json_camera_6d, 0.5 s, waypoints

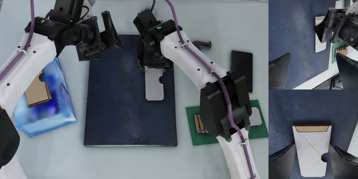R 67 -71 943, 1 12 99, 100 0 -1, 62. L -73 -117 815, 52 -8 85, 82 -23 -52, 84. Camera 880, 0 -39 -92
{"right": {"position": [0.067, -0.071, 0.943], "rotation": [0.002, -0.993, 0.118, 1.000, 0.001, -0.007], "gripper": 0.062}, "left": {"position": [-0.073, -0.117, 0.815], "rotation": [-0.237, -0.970, 0.052, 0.823, -0.229, -0.520], "gripper": 0.084}}

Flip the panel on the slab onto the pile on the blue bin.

{"right": {"position": [0.064, -0.081, 0.908], "rotation": [0.028, -0.991, 0.132, 0.996, 0.039, 0.085], "gripper": 0.050}, "left": {"position": [-0.073, -0.117, 0.815], "rotation": [-0.236, -0.970, 0.051, 0.823, -0.228, -0.521], "gripper": 0.084}}
